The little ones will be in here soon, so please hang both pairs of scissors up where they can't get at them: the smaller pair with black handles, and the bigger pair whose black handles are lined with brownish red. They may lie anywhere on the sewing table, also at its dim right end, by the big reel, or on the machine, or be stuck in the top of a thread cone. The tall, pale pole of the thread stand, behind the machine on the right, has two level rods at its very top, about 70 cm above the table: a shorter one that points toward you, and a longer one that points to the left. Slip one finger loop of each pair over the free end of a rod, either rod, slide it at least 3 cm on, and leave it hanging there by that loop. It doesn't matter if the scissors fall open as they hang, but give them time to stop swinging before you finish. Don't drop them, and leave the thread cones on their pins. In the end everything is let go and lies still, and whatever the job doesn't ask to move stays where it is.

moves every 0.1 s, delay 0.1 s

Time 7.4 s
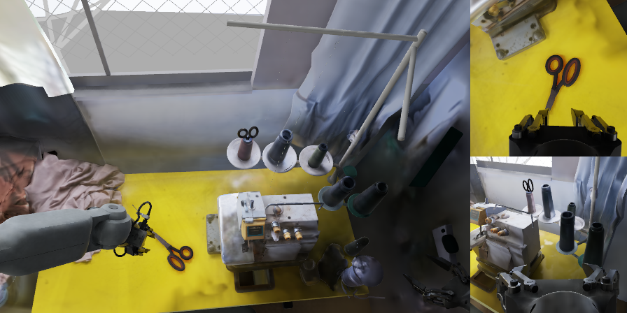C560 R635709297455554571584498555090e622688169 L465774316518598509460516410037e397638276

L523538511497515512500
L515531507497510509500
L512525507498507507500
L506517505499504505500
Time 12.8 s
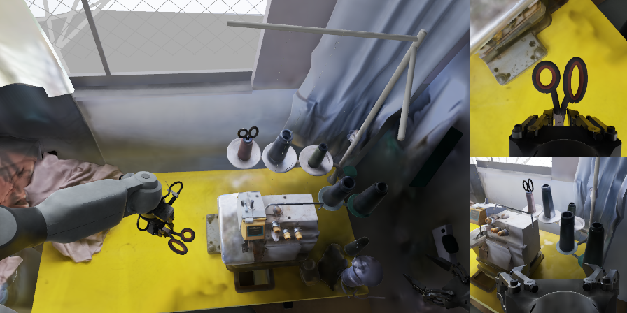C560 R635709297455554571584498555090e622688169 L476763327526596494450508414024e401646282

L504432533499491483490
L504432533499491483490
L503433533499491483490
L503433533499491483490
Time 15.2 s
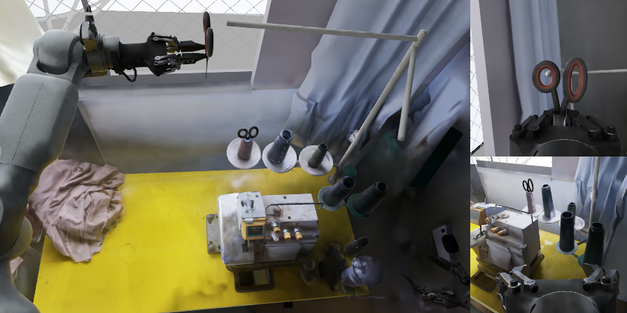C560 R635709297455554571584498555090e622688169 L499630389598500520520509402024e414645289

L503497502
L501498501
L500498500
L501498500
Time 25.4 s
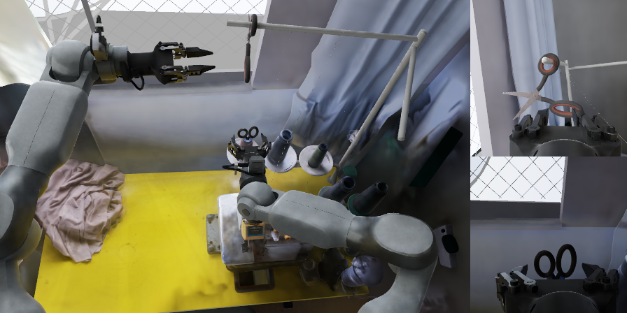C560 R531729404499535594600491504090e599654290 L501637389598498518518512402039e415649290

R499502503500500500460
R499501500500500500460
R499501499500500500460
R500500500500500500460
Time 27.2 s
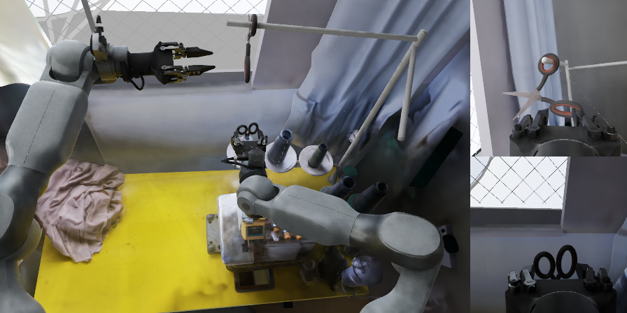C560 R530722403499537593600491504066e600651290 L501637389598498518518512402039e415649290

R502498501
R502498501
R502498501
R501498501
hold
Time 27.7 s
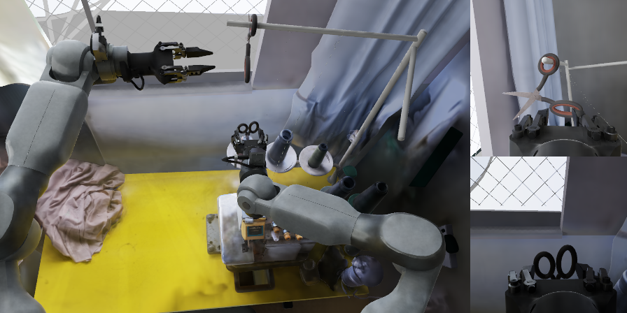C560 R530721404500536593600491504066e600650289 L501637389598498518518512402039e415649290

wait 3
R500496500
R500492500
R499484499
R498479498
R497471498
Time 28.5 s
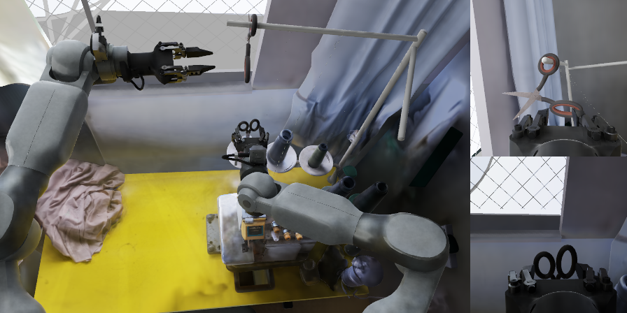C560 R530715403500537593600491504066e601647288 L501637389598498518518512402039e415649290

R497468499
R497463498501500499490
R497460497501500497490
R500455489500499493490
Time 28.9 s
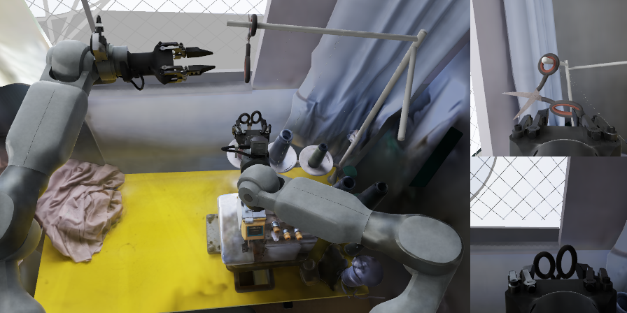C560 R530703402501537593599488504066e602641286 L501637389598498518518512402039e415649290

R504451483500499489490
R510446473501500486490
R513445467501500483490
R516446462501499483490
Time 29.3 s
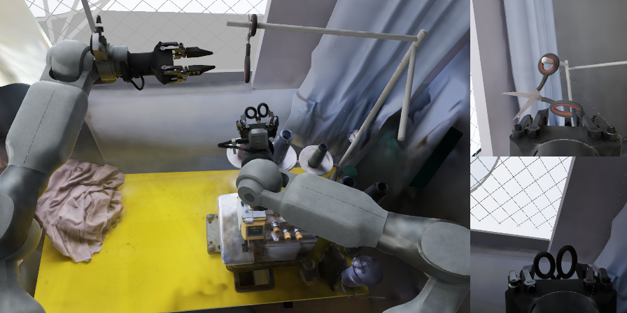C560 R534684392509537592595468504066e605631281 L501637389598498518518512402039e415649290

R518448461501499483490
R522452458501500485490
R522453456502500487490
R524454454504500490490
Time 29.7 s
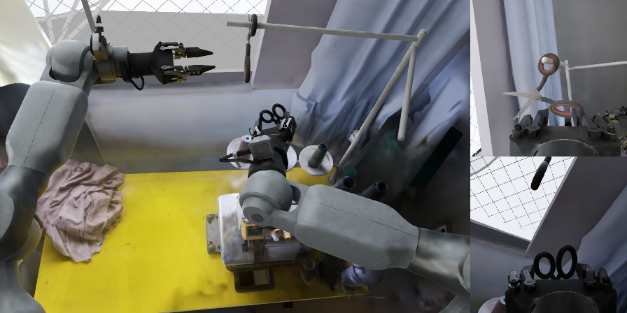C560 R542666375517534592585448504066e610620270 L501637389598498518518512402039e415649290

R526455453505500492490e521473454
R528456452505500495490e523476447
R530453451506501497490
R531454451507502502490
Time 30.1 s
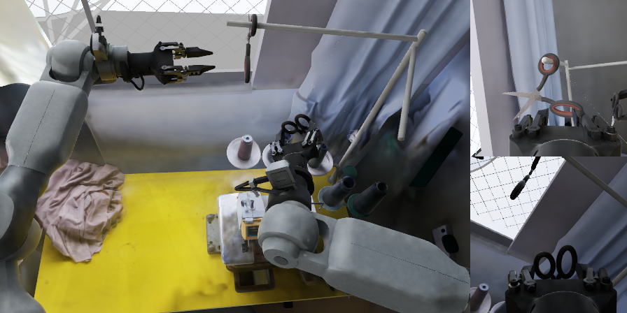C560 R552649356520527594580440500066e619614252 L501637389598498518518512402039e415649290

R531457450507502505490e532510443
R533457453507504507490e527511443
R534456455507506508490
R535460461507508510490
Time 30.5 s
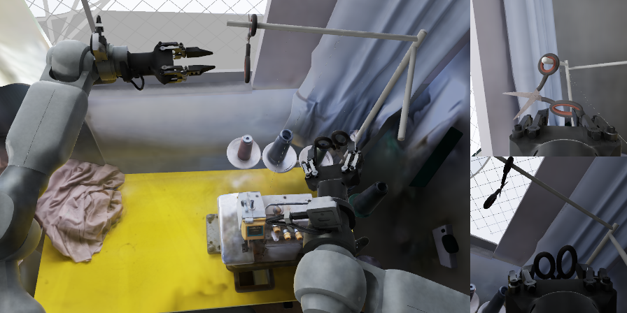C560 R565634337524522595584447491066e629618233 L501637389598498518518512402039e415649290

R536464466507508511490e515516462
R536472476506508512490e512515466
R537476483505509512490
R533485491503508511490
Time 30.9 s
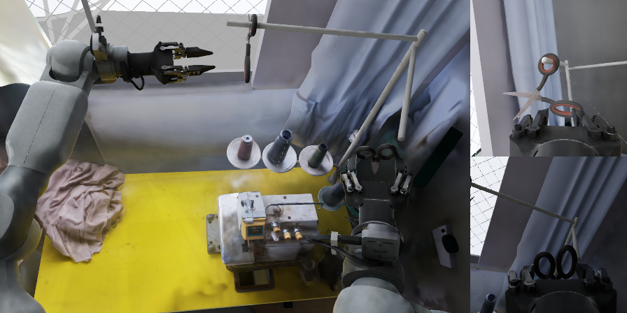C560 R579623327532519593590462477066e634624221 L501637389598498518518512402039e415649290

R529489495503506510490
R522496500501504508490
R517499503501503507490e501503488
R510501504500502505490e498495486
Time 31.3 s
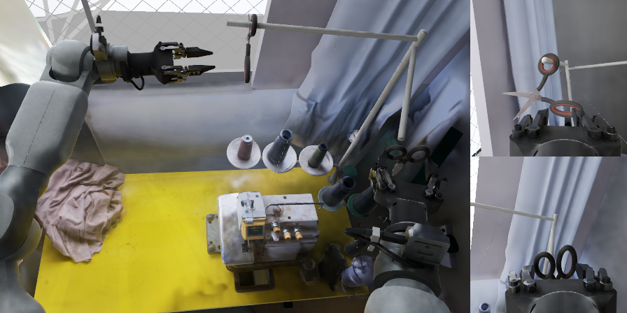C560 R588620326535521591592473471066e636628216 L501637389598498518518512402039e415649290

R507500502500502503490
R503499501
hold
hold
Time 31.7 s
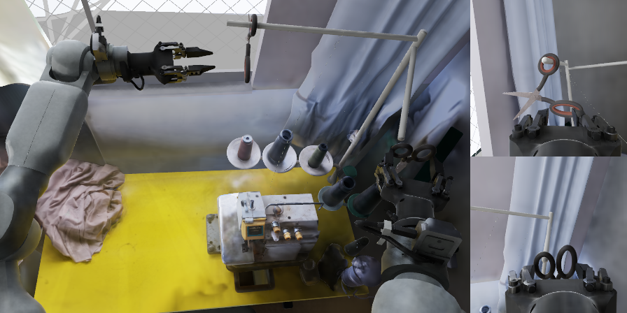C560 R590620327536521591592476469066e635628213 L501637389598498518518512402039e415649290

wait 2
R501503504500500501490
R503505507500500503490
R504509511499500505490e498496493
R505510514499500506490e496492490
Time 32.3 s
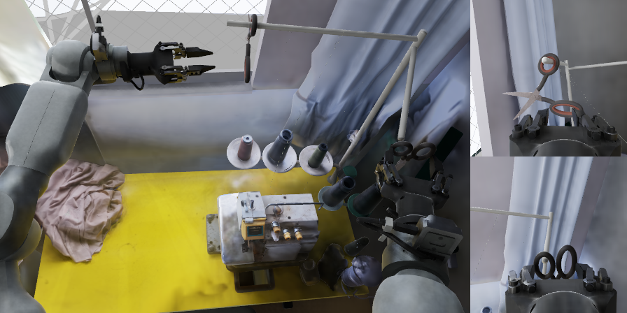C560 R590622330534523591593480470066e635627213 L501637389598498518518512402039e415649290

R508504513499501504490
R507502513499501505490
R507501515499501506490
R507503516499500507490e494487490
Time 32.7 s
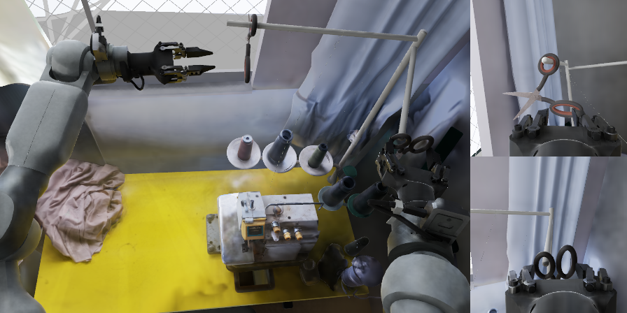C560 R592623335533526591594487469066e634625211 L501637389598498518518512402039e415649290

R507503518499500508490e494487489
R509502517500501509490
R508504519499500509490
R507508520499500509490
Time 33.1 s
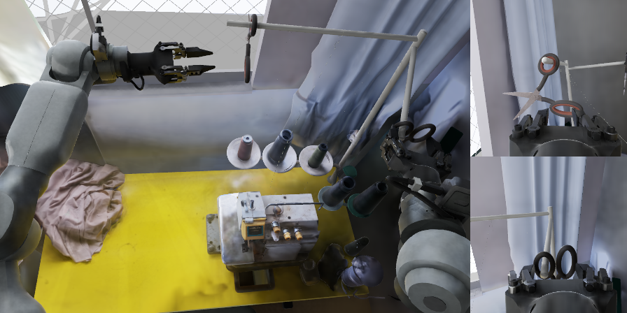C560 R595624342529530591595498470066e633623210 L501637389598498518518512402039e415649290

R506508516499500508490e500501505
R505508513499500506490e501501504
R504506509499500504490
R502505507
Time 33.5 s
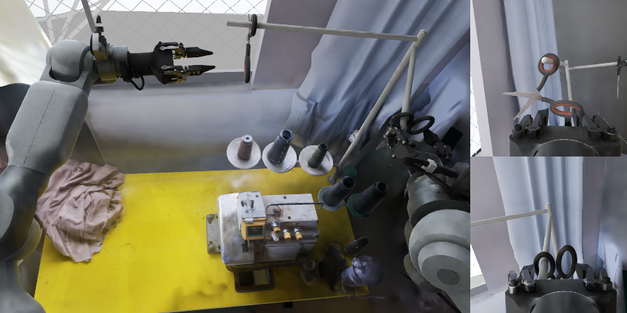C560 R597626347527533590595506470066e634623212 L501637389598498518518512402039e415649290

R501503503
R500503501
R500502500
R500502500
R500502500
R500502500
R500502500
R500502500
R500502500
R500502500
R500502500
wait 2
R500502500500500500524
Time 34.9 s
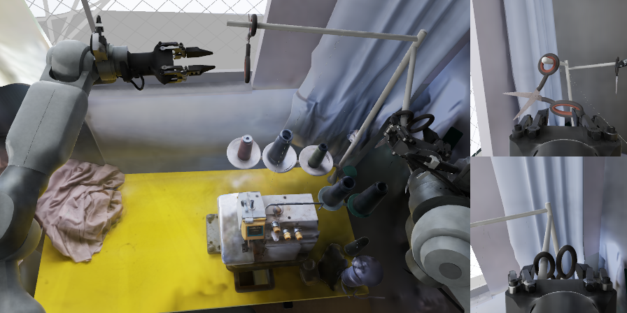C560 R597626348526533591595507470066e634624213 L501637389598498518518512402039e415649290

R500502500500500500524
R500501500500500500521
R499496500501500500507
R500496500
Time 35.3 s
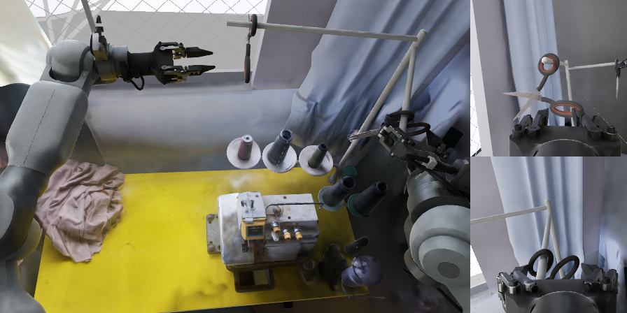C560 R597627348526534590595507470088e634624213 L501637389598498518518512402039e415649290

R500497500
R500498500
R500498500
R498498495
R496499489
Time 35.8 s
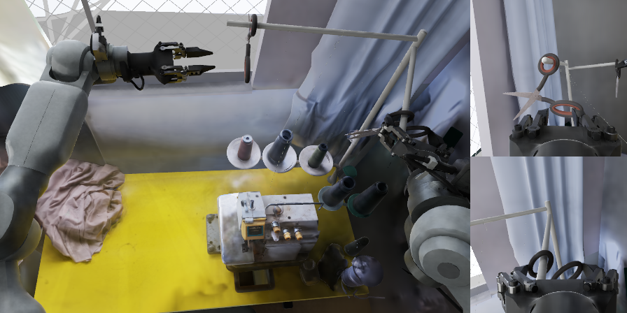C560 R597627347527534590595507469088e634625212 L501637389598498518518512402039e415649290

R492501481
R490502475
R489502472
R489503471
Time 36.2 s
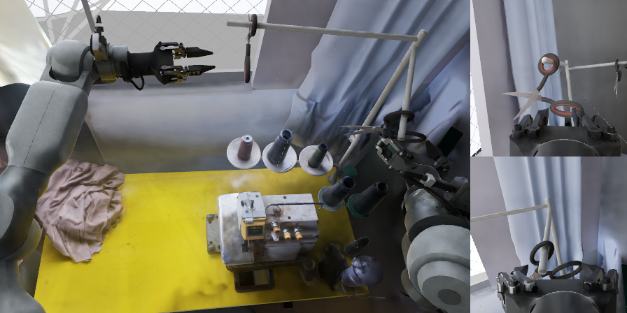C560 R594627338527534590595507469088e635627210 L501637389598498518518512402039e415649290

R491503476
R492502480e498499482
R495502486e495493481
R499500490
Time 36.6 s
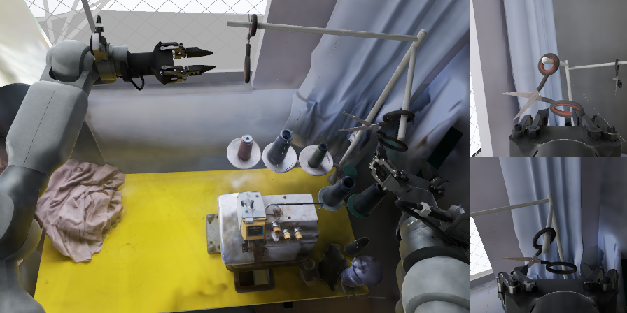C560 R590628330526534591595508470088e635629206 L501637389598498518518512402039e415649290

R500500495
R500501498
hold
hold
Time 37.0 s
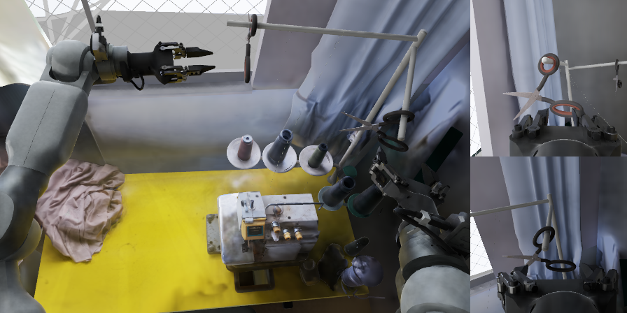C560 R590628329526533591595507470088e635628203 L501637389598498518518512402039e415649290

hold
hold
hold
hold
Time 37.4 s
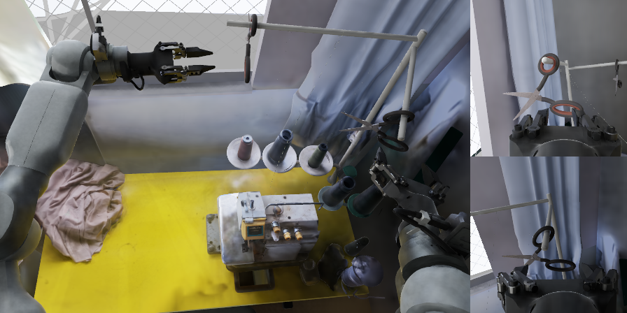C560 R590629329526533591595507470088e635628203 L501637389598498518518512402039e415649290

hold
hold
hold
hold
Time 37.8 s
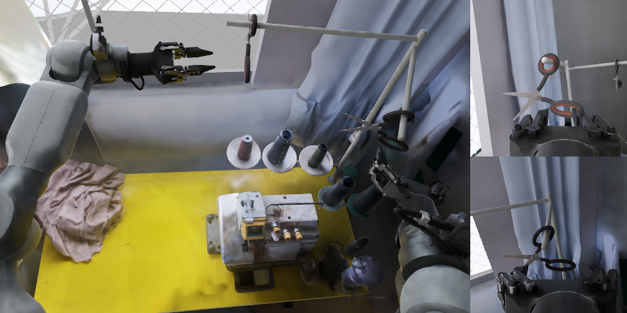C560 R590629329526533590595507470088e635628203 L501637389598498518518512402039e415649290

hold
hold
hold
hold
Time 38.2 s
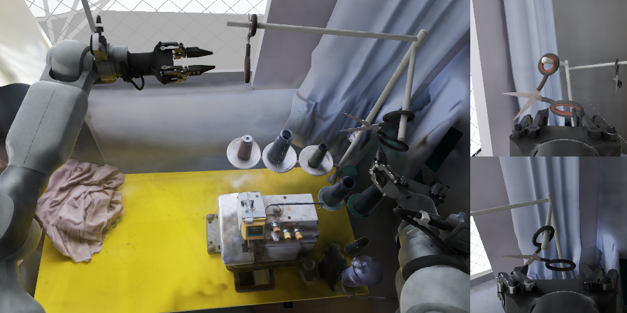C560 R590629329526533590595507470088e635628203 L501637389598498518518512402039e415649290

done
